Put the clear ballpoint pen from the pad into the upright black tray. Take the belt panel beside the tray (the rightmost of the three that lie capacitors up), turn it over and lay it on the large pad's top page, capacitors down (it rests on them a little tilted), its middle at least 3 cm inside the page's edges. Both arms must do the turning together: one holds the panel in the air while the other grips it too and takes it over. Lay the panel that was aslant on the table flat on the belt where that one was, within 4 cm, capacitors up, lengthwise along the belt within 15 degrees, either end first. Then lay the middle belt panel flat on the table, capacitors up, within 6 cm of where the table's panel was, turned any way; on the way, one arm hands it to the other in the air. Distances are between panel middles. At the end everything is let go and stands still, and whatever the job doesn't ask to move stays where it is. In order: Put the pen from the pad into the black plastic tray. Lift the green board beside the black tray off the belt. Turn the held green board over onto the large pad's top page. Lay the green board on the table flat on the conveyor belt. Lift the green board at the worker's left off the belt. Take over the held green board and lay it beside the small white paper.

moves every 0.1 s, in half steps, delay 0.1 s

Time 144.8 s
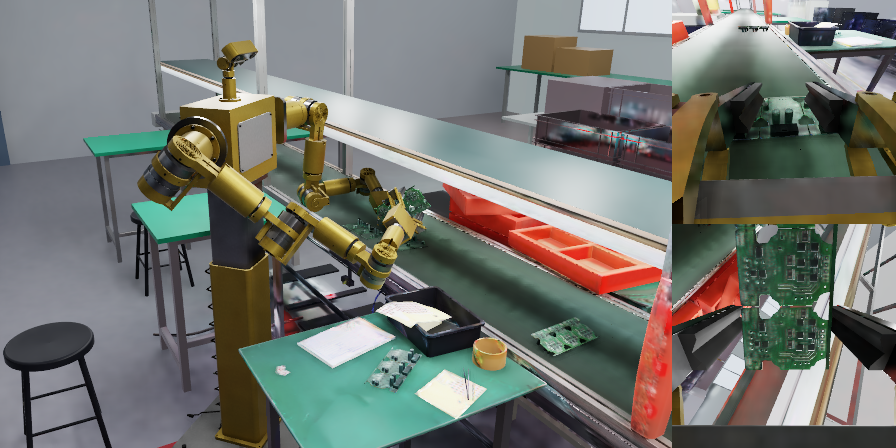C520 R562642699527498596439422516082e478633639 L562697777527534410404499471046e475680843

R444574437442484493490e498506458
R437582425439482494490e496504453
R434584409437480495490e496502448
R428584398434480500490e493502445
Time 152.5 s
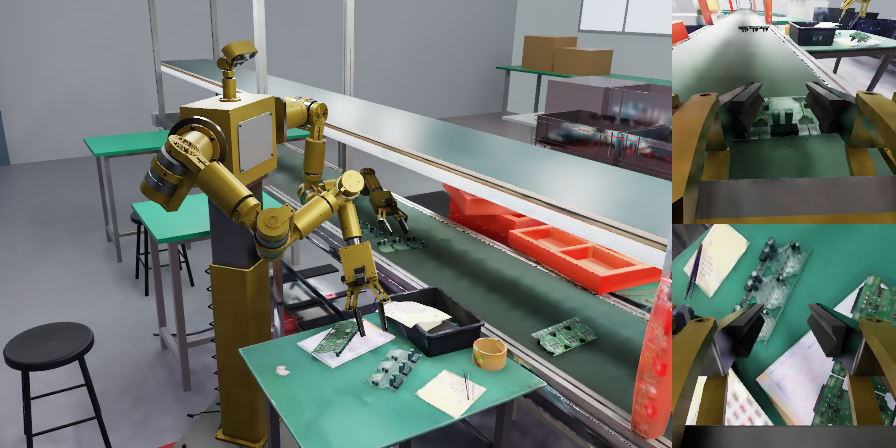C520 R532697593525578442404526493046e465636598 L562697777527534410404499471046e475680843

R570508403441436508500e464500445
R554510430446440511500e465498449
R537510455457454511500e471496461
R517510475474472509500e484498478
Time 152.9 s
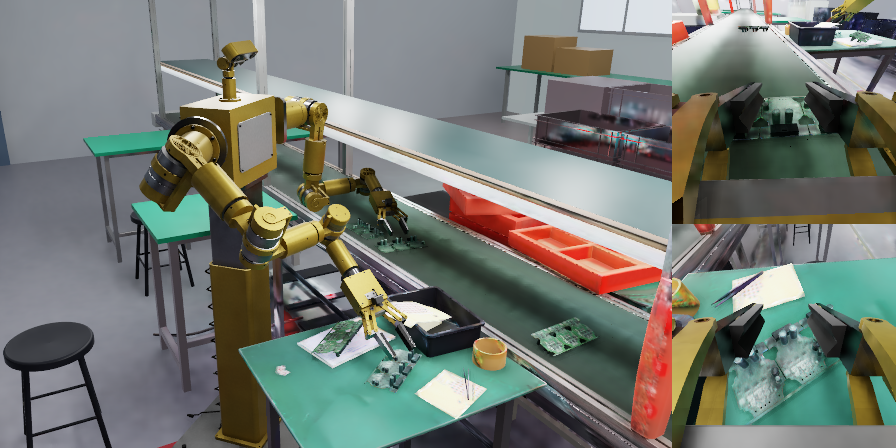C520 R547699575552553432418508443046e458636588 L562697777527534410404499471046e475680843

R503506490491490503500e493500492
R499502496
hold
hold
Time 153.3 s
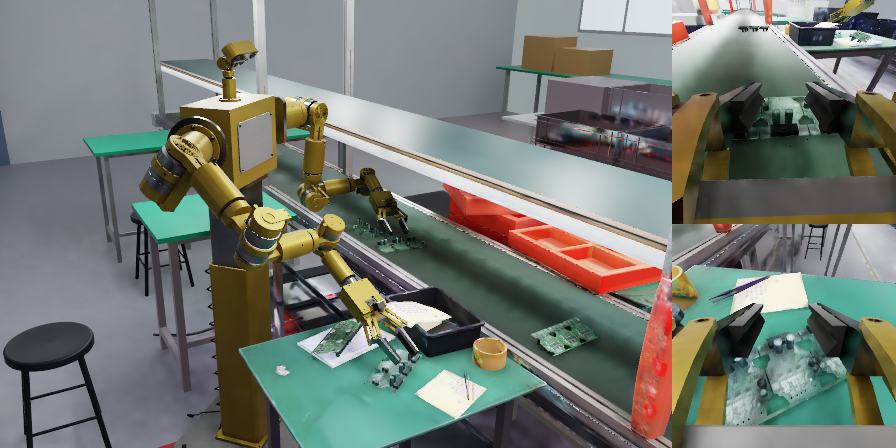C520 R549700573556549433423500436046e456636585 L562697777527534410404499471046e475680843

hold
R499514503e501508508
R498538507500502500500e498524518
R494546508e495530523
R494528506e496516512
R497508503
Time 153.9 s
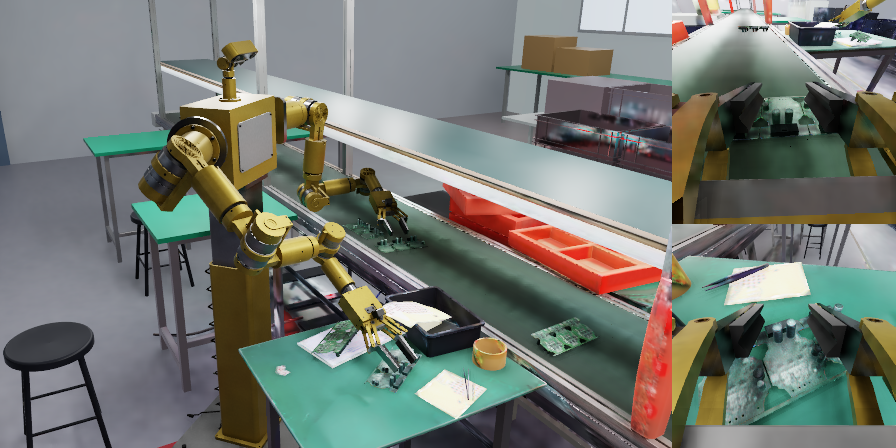C520 R548706574556548432423500437046e455640587 L562697777527534410404499471046e475680843

hold
hold
hold
R500500500502502499460
R500500500502500499460
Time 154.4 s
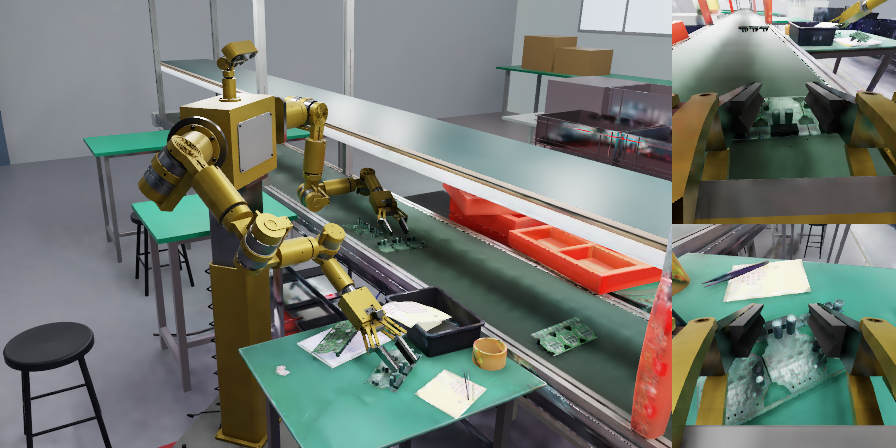C520 R548707574555549432423500437041e455640588 L562697777527534410404499471046e475680843

R500500500500500500465
R499500498500500500477
R500500500500500500478
R500500500500500500478
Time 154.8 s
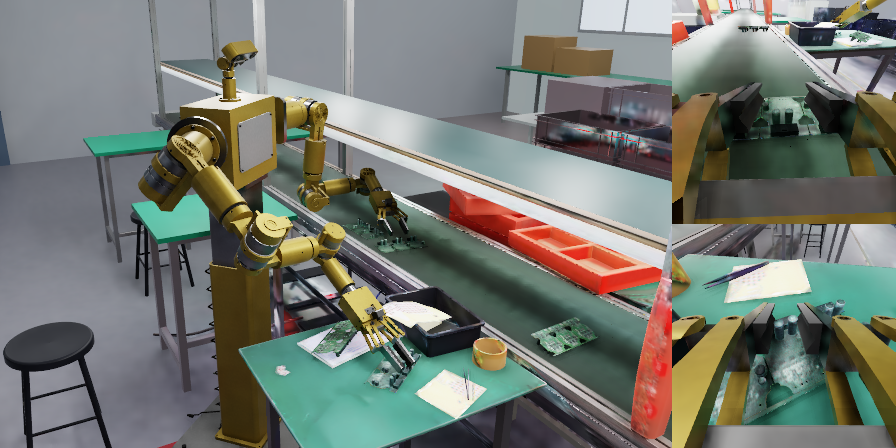C520 R548706574555549433422501437023e455639586 L562697777527534410404499471046e475680843

R482468491501490510490
R462434477502480518490
R459414462502476516490
R459410457500478517490
R456410458500478519490
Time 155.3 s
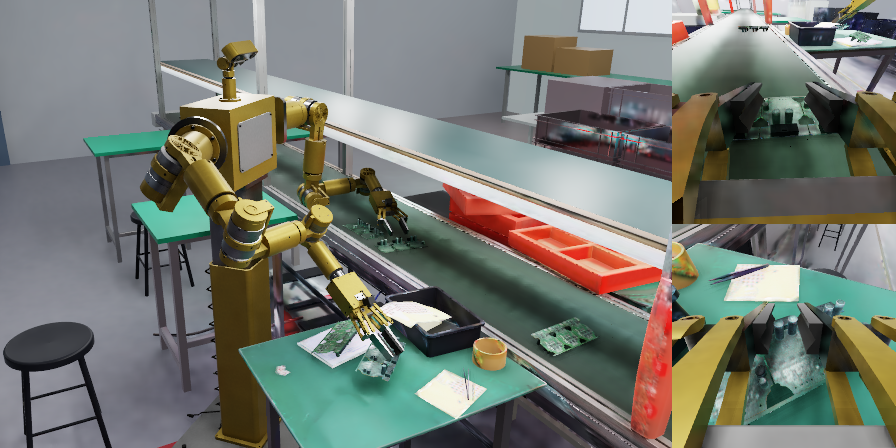C520 R540696572558558443434492425024e448627572 L562697777527534410404499471046e475680843

R459410462502478516490
R476442468500490506490
R496474478
R501496497
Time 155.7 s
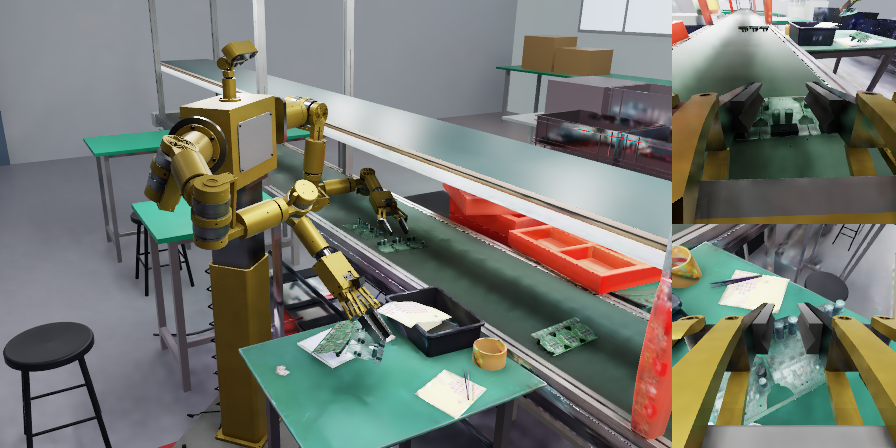C520 R534682566558564450444486418024e439613560 L562697777527534410404499471046e475680843

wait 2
R511500507e505502502
R545496524502494495490e519510512
R590490551503488490490e534522524
R624486575504484486490e553534541
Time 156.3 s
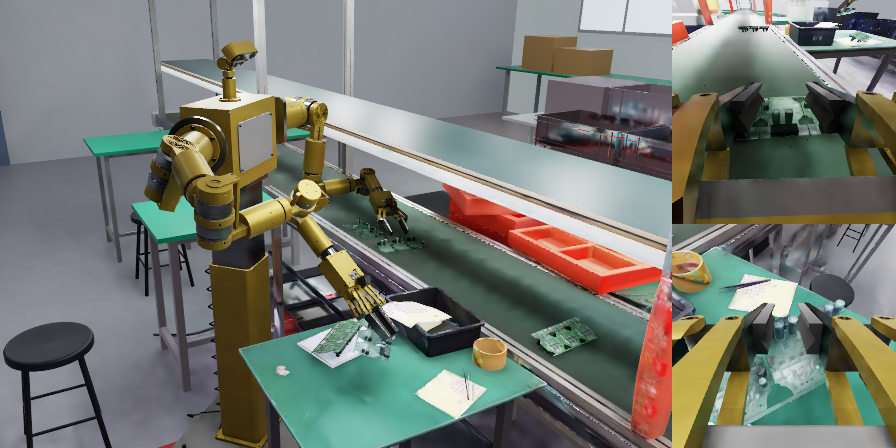C520 R540681569562563452447488416024e441614562 L562697777527534410404499471046e475680843

R649484602507480483490e562542556
R660484622507476483490e570550573
R664484639505476483490e573556591
R656490653505476483490e572558608
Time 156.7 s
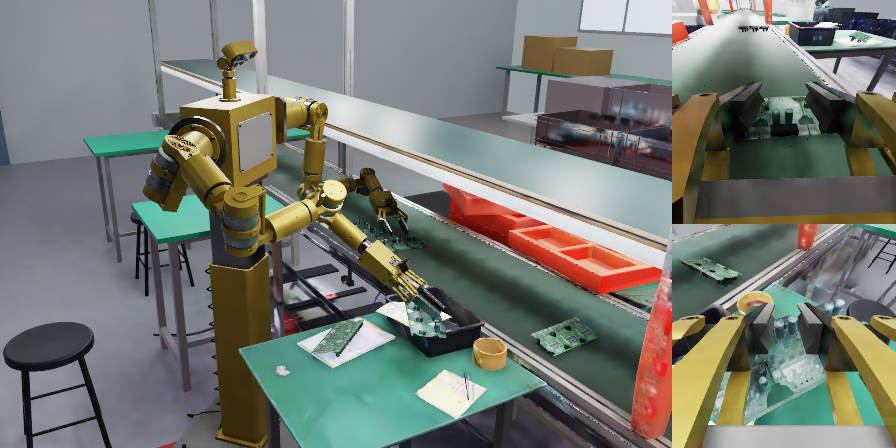C520 R573676590576554465460497409023e454623575 L562697777527534410404499471046e475680843

R643502664505476485490e563558618
R622516671504476488490e553556632
R598534675504476492490e540552636
R573552682501476497490e531546642
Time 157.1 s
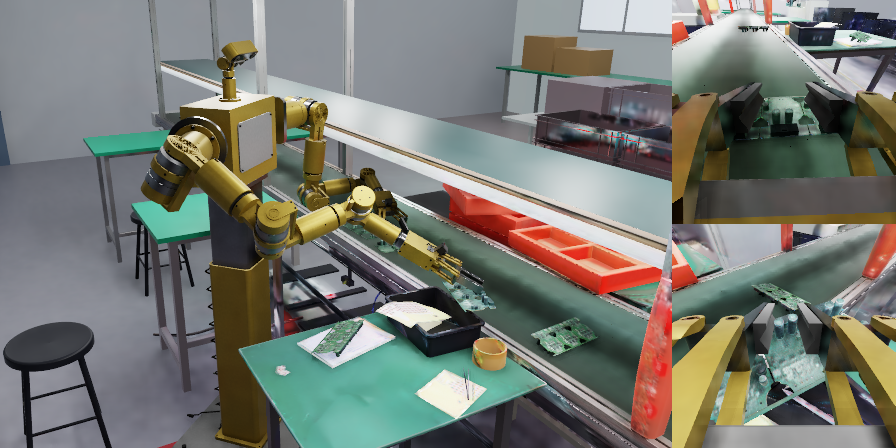C520 R603675623587545480477501403023e466634600 L562697777527534410404499471046e475680843

R545568686503476501490e518536640
R521576684501478504490e508528631
R502580680500478506490e501518623
R485574667501478508490e495512606
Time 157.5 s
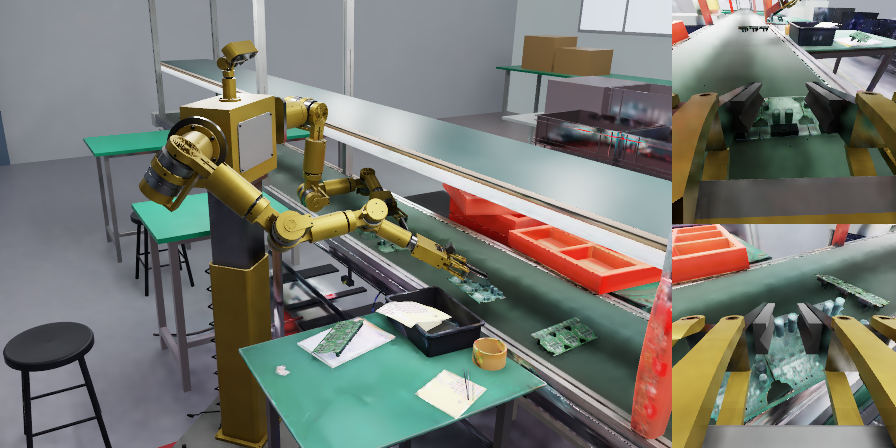C520 R613688658589545494494500400023e470641627 L562697777527534410404499471046e475680843

R476562640500482506490e491508582
R476546611501486504490e490504561
R481530566501490504490e493502534
R491512529e496502514
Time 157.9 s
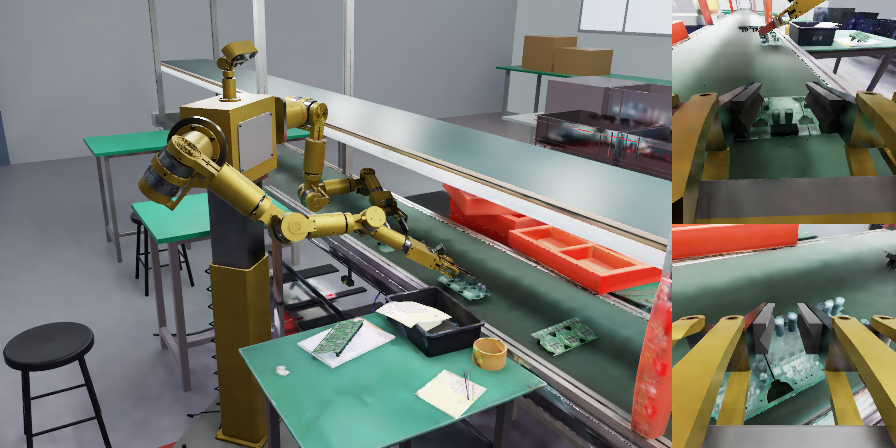C520 R609699684588548505506499400023e469643643 L562697777527534410404499471046e475680843

R498504505
hold
hold
hold
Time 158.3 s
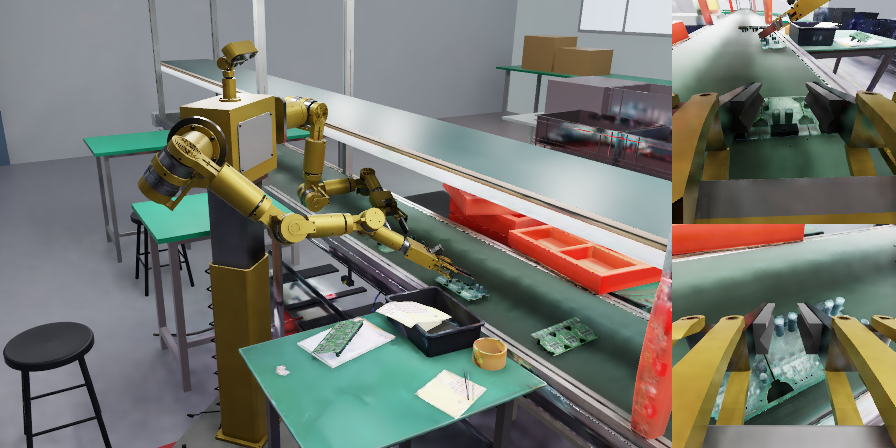C520 R609700686587548506507500400023e468643644 L562697777527534410404499471046e475680843

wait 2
R500504500
R500504500
R500504500
R500506500
R500506500
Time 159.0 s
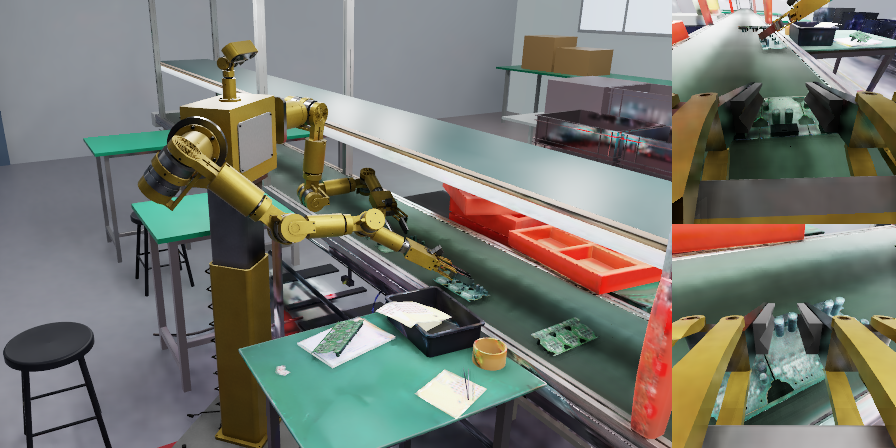C520 R609701686587548506508499400023e468643644 L562697777527534410404499471046e475680843

R500504500
R500504500
R500504500
R501504502
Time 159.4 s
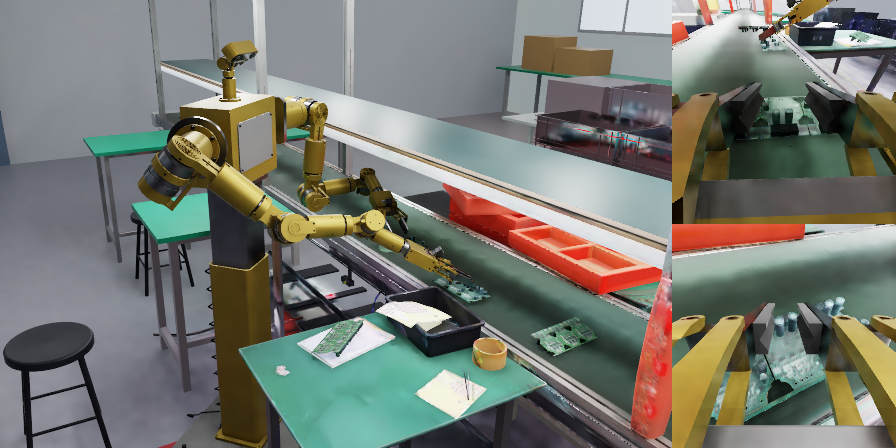C520 R609702686587548506508499400023e468643645 L562697777527534410404499471046e475680843

R501504502
R500504500
R500506500
R500506500
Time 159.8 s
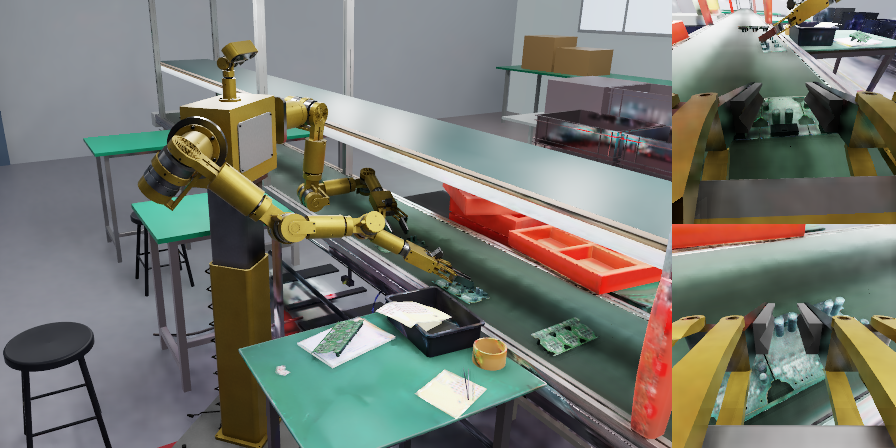C520 R609703686587548506507499400023e468643645 L562697777527534410404499471046e475680843

R498504501
R498504501
R500504500
R500506500
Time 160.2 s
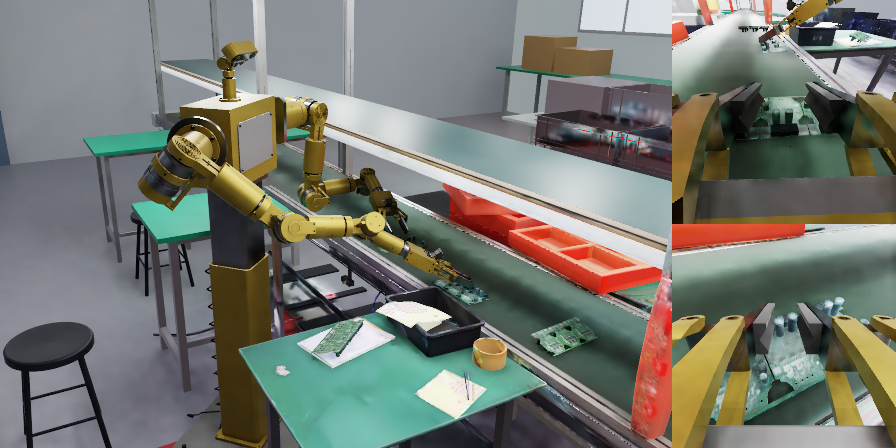C520 R609703686587548506507500400023e468643646 L562697777527534410404499471046e475680843

R500506500
R500504500
R500500500
hold
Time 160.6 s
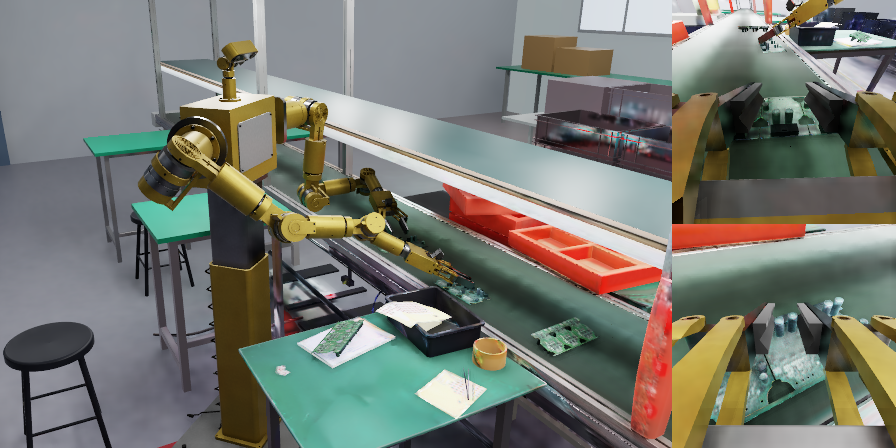C520 R609703686588548506508499400023e469642646 L562697777527534410404499471046e475680843

hold
hold
R500502500500500500525
R500502500500500500525
R500502500500500500522
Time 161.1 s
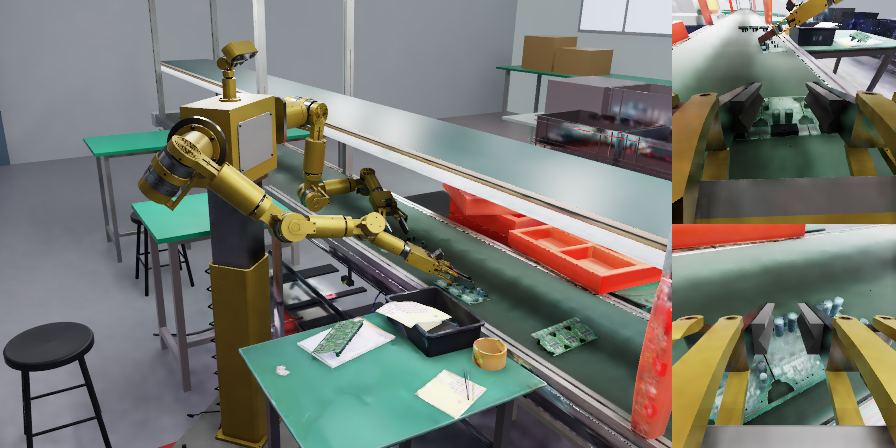C520 R609704686588548506507500400033e469642646 L562697777527534410404499471046e475680843

R500500500500500500506
hold
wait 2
R500470500
R500440500
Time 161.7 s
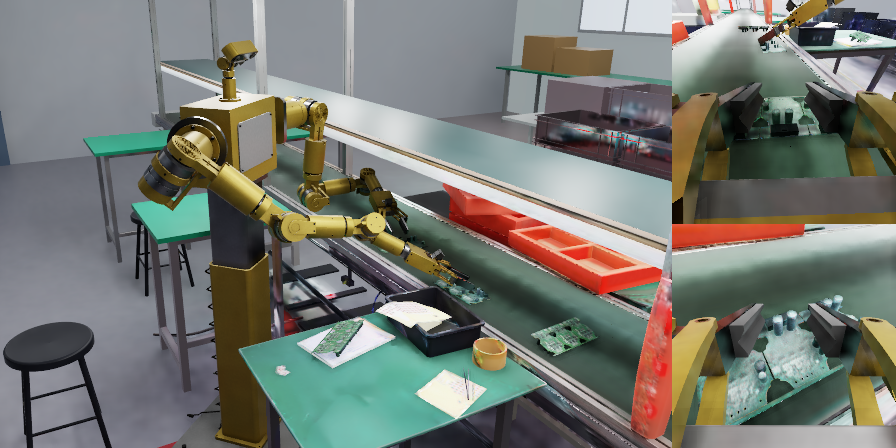C520 R609703686587548506507500400046e468643646 L562697777527534410404499471046e475680843

R472424510494500496500
R440418517487500494500
R426422526485500493500
R430418531485500493500
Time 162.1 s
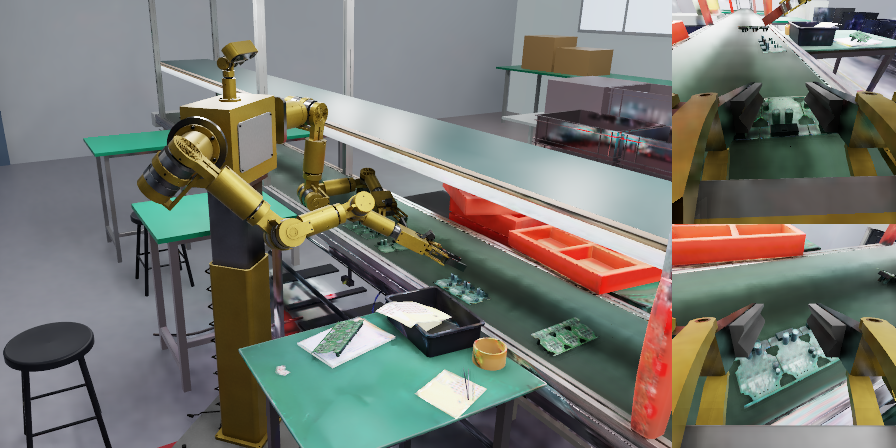C520 R601687688588547503507493400046e466647641 L562697777527534410404499471046e475680843

R428424530485500495500
R429418532485498493500
R428420530485500493500
R430420531487500494500
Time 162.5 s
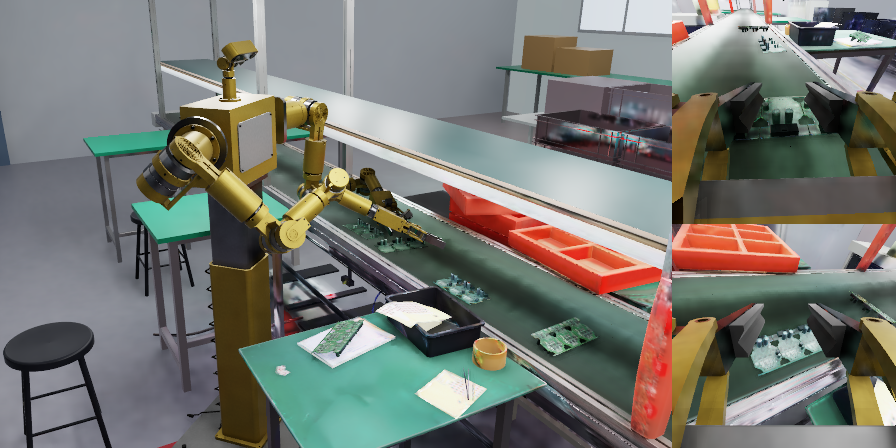C520 R585671693590543496505480402046e463650643 L562697777527534410404499471046e475680843

R429418534487498494500e509482525
R429416532485500495500e512476528
R463446522492498494500
R490482514
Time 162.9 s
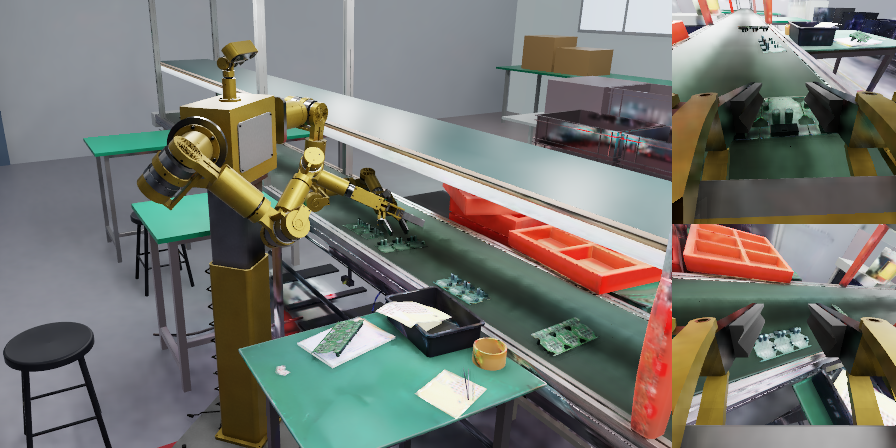C520 R570656698592539491504470405046e464647648 L562697777527534410404499471046e475680843

hold
hold
hold
L500510500497496497500e486500490
L501532504492490494500e461498474
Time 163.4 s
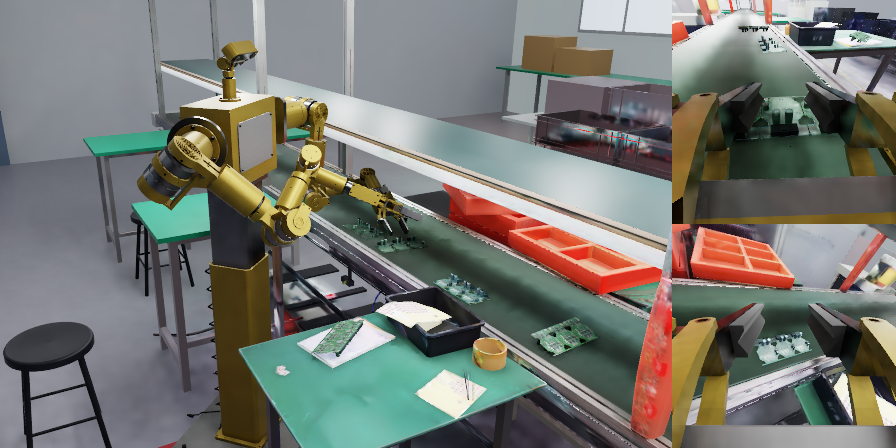C520 R570655699592538492504470405046e464647648 L562698777528533410404500471046e474680842

L499540503490488497500e458498470
L496524499494492500500e475498483
L496506499
hold
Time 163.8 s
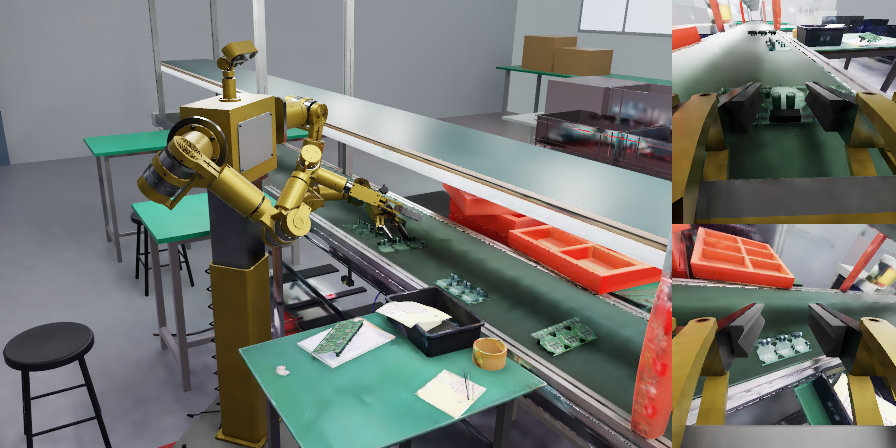C520 R570655699592538492504470405046e464647648 L562703778534528410406501465046e469679838

hold
hold
L500500500500500500460
L500500500500500500460
L500500500500500500466
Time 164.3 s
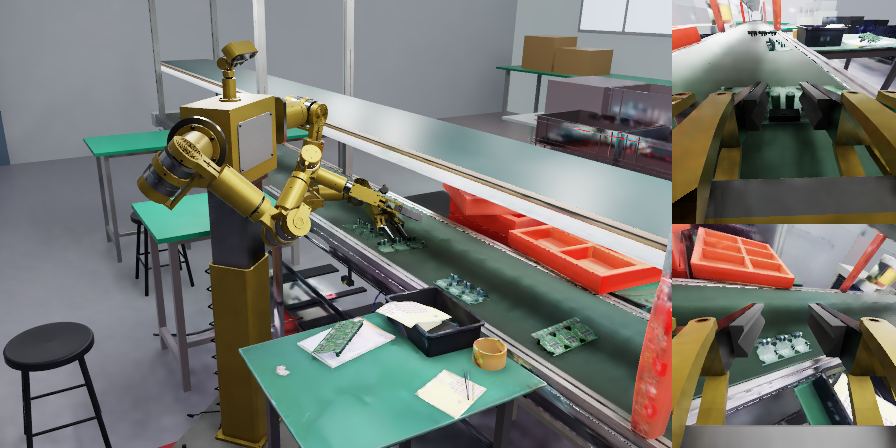C520 R570655699592538492504470405046e464647648 L562703778534528410406501465029e468679838

L500500500500500500475
L500500500500500500475
L500500500500500500475
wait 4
L479464442492516494490e518500485
L424382328473552478490e556500448
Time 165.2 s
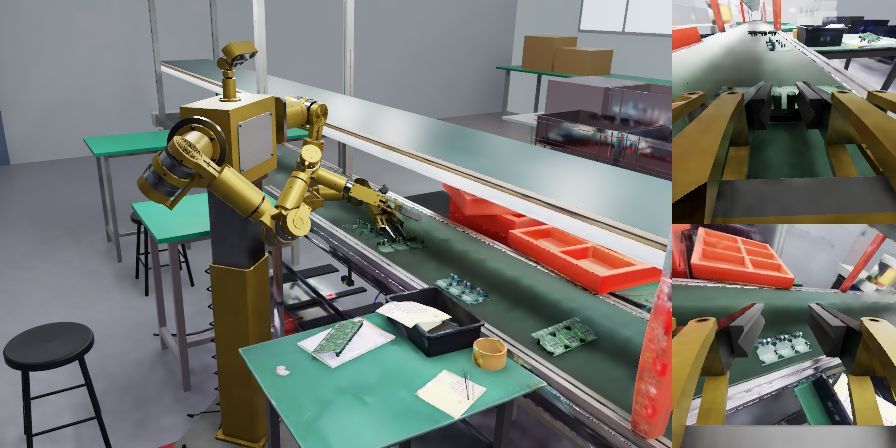C520 R570655699592538492504470405046e464647648 L561702776532527409406501467025e470679837

L372316272459578463490e582494420
L385340333468564469490e571490430
L451426433486526486490e533492467
L491482486496504495490
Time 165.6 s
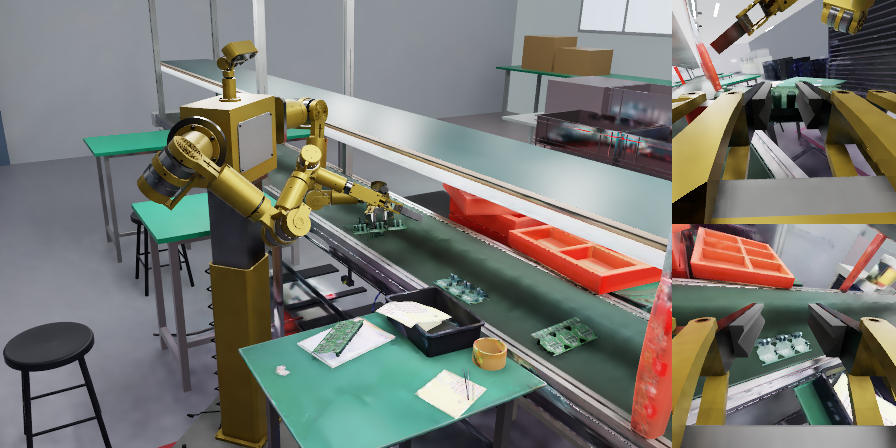C520 R570655699592538492504470405046e464647648 L541673741494504400402517507025e481678826

hold
hold
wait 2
R495498517500496500500e503496501
R476492564499480498500e507492491
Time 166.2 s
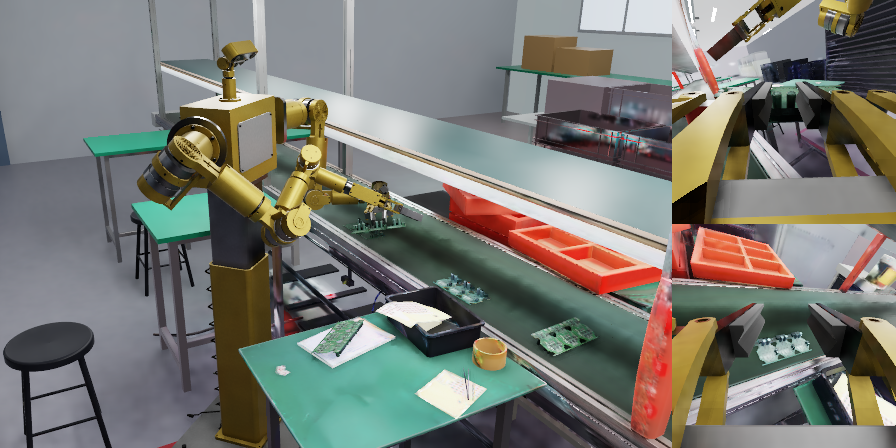C520 R570655699592538492505470405046e464647648 L540673740493503400402518507025e482678825

R446490617499462498500e512490479
R412498648497448499500e516484469
R378514654494440502500e520480461
R353536635491440505500e520478461
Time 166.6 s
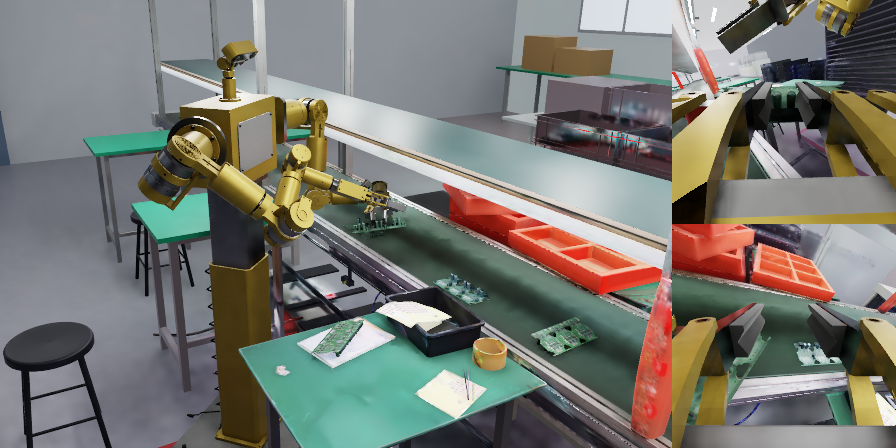C520 R554656726590539521534469411046e467645644 L540673740493503400402518507025e482678825

R348548603490446508500e517480464
R368550566490458508500e513482472
R418534531493474505500e509488482
R473512507496490501500e504494492
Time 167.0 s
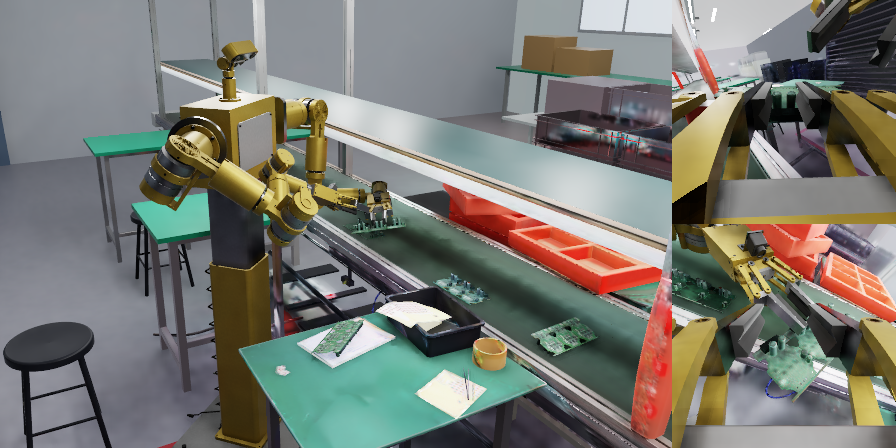C520 R524666746574546549565467432046e470641637 L540673740493503400402518507025e482678825

hold
hold
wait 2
R509510501504502499500e500502494
R527534497510504499500e499504473
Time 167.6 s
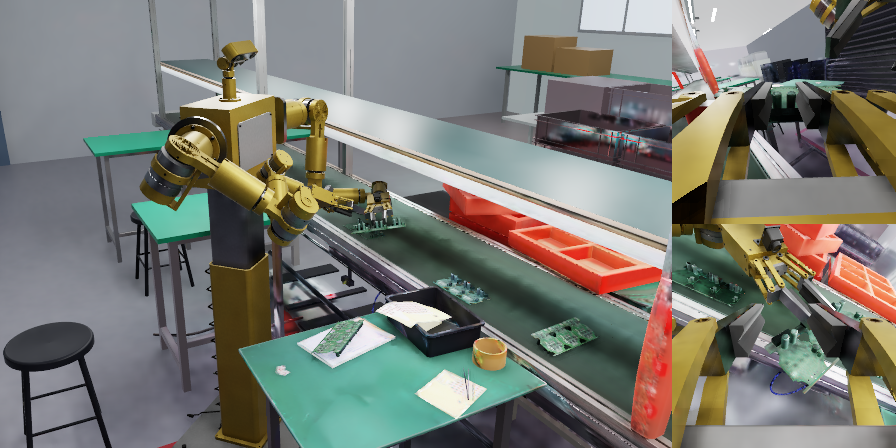C520 R522667746573547550567466434046e470640636 L540673740493503400402518507025e482678825

R533556491512502498500e498504458
R525550487508500499500e497504463
R512528487e498502484
R504508494
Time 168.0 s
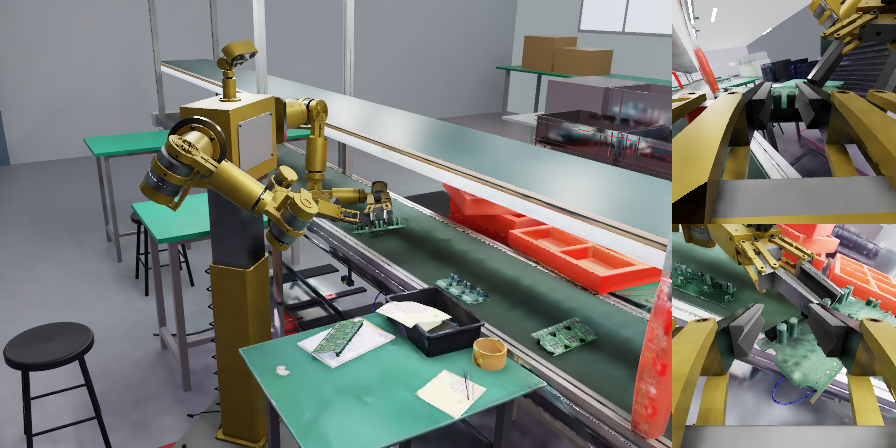C520 R528675746574542553566471431046e470641629 L540673740493503400402518507025e482678825

hold
hold
hold
R499502498500502500460
R499500498500502500460
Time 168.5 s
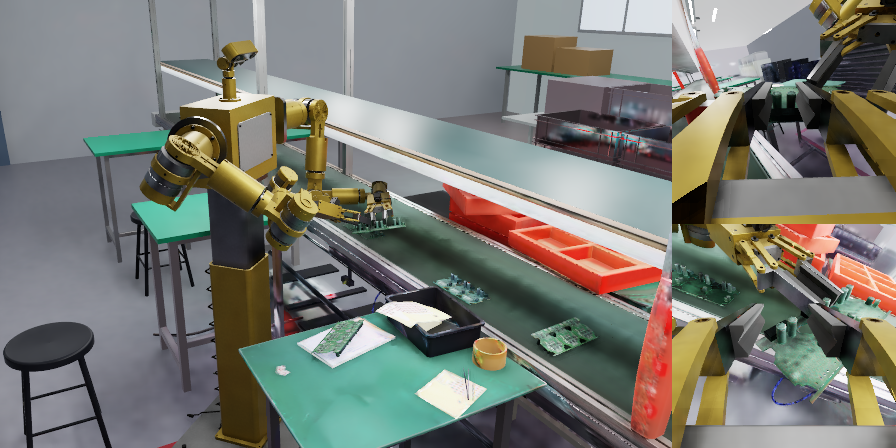C520 R528675745574542553566471430040e470641629 L540673740494504400402519507025e482678825

R499500503500500500466
R500500500500500500480
R500500500500500500480
R500500500500500500480
